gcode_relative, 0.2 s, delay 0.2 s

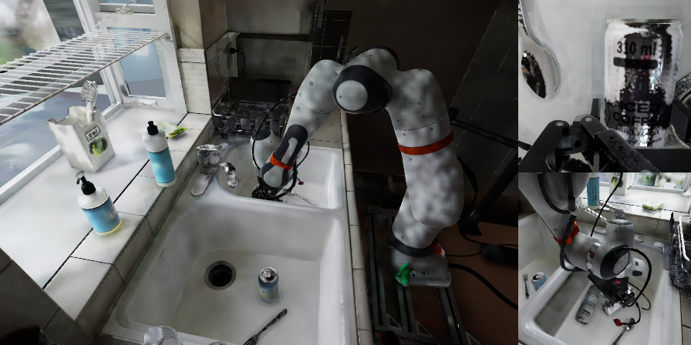R 478 -211 -177, -8 -13 -99, 48 86 -15, 67. Camera 308 615 666, 19 -74 -64, -97 -25 0

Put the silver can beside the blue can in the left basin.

G91 G1 X-1.3 Y1.3 Z19.6 A0.0 B0.0 C0.0 S56.6
